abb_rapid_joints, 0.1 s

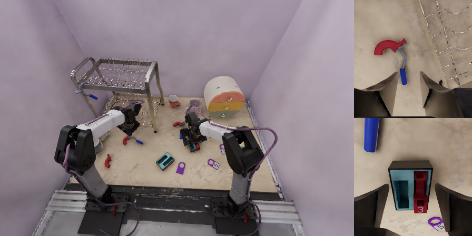R joints 29 110 71 -32 4 10, 342 -121 24, 32 10 -94, 31 -95 0, 87. L joints -15 102 76 -49 -27 -74, 372 256 89, 32 39 -86, 87 -48 10, 40. Camera -91 -47 801, 63 4 -78, 4 -100 -1
T_ROB_R: MoveAbsJ [28.6,109.6,70.9,-31.6,3.7,10.0], vmax, fine, tool0;
T_ROB_R: g_MoveTo 87.4;
T_ROB_L: MoveAbsJ [-14.7,102.2,75.5,-49.1,-27.3,-74.0], vmax, fine, tool0;
T_ROB_L: g_MoveTo 40.3;

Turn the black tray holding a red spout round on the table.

T_ROB_R: g_MoveTo 87.9;
T_ROB_L: MoveAbsJ [-14.9,104.5,77.5,-56.2,-20.6,-77.9], vmax, fine, tool0;
T_ROB_L: g_MoveTo 39.1;
